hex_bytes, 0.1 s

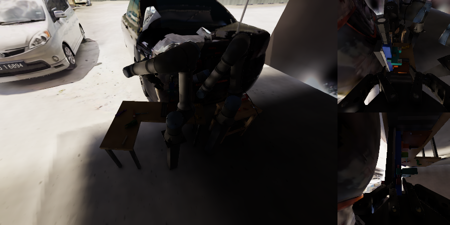R 73 677 1015, -88 47 4, -2 4 -100, 22. L -55 661 979, 71 70 3, 3 1 -100, 72. Camera 1448, 0 71 70, 100 0 0

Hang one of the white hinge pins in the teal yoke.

8027FE7DE800800800AA78008008008008008002DD
